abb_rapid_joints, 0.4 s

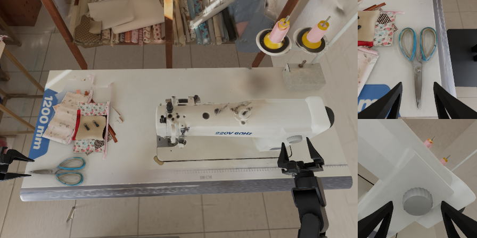R joints -15 64 -3 -74 -17 19 -3, 628 -596 156, 100 1 0, 1 -72 69, 70. L joints 68 -53 -64 66 85 -79 -59, 575 273 77, 1 -67 -75, -100 -1 -1, 45. Torso joints 160. Base. Camera 425 -200 827, 40 -3 -92, -2 -100 3
T_ROB_R: MoveAbsJ [-15.4,64.0,-3.2,-74.3,-16.9,19.2,-3.2], vmax, fine, tool0;
T_ROB_R: g_MoveTo 70.1;
T_ROB_L: MoveAbsJ [68.0,-52.7,-63.5,66.4,85.3,-78.8,-59.4], vmax, fine, tool0;
T_ROB_L: g_MoveTo 44.8;
Set_torso [160.0];
Set_base [0.0,0.0,0.0];

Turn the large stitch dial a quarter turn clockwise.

T_ROB_R: MoveAbsJ [-15.6,63.9,-3.0,-74.3,-16.5,19.2,-3.2], vmax, fine, tool0;
T_ROB_R: g_MoveTo 60.1;
T_ROB_L: g_MoveTo 46.4;
Set_base [0.0,-0.1,0.0];
